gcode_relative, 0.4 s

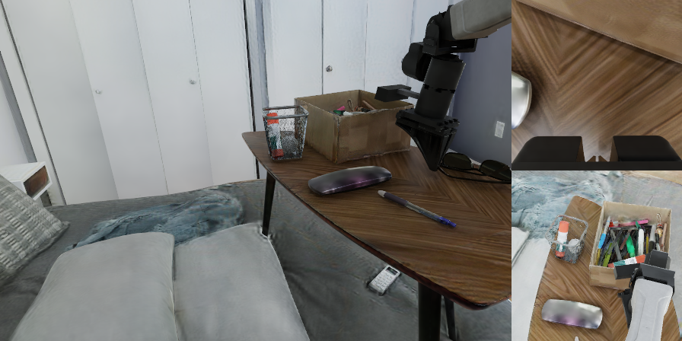R 440 -45 23, 12 15 -98, 36 -93 -10, 2. Camera -58 474 304, 88 -26 -39, -31 -95 -6

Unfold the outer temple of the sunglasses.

G91 G1 X-19.8 Y15.6 Z2.2 A3.5 B1.7 C16.0 S0.0
